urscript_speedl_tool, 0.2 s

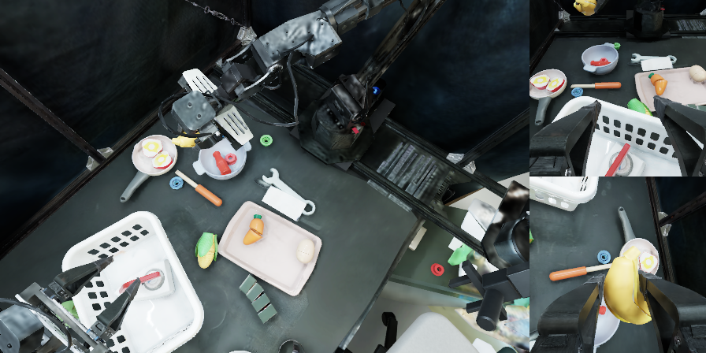R -141 477 280, -67 71 -22, -63 -39 67, 31. L -231 490 37, 55 29 78, 82 0 -57, 52. Camera 707, 0 92 39, 100 0 0

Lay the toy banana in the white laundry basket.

speedl(in_tool([0.093, -0.056, 0.003, 0.04, 0.38, 0.28]), a=5) # right
rq_move(171) # right
speedl(in_tool([0.015, 0.009, 0.026, -0.11, 0.10, 0.10]), a=5) # left
rq_move(33) # left
